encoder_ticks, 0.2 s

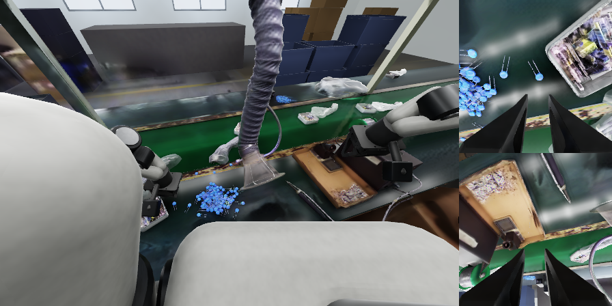R joints 60 97 103 -120 24 -73 -99, 353 -296 226, 29 0 -96, 2 100 0, 26. L joints -58 84 -76 -122 -62 -49 -40, 311 263 56, 0 0 -100, 5 100 0, 26. Torso joints 543. Base. Camera 63 60 529, 69 -1 -72, 0 -100 1
2726,3147,3222,688,2325,1217,918,26,1388,3002,1185,664,1341,1487,1593,26,543,0,0,2048

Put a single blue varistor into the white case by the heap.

2726,3147,3222,688,2325,1217,918,26,1388,3002,1185,664,1341,1485,1591,27,543,0,0,2048
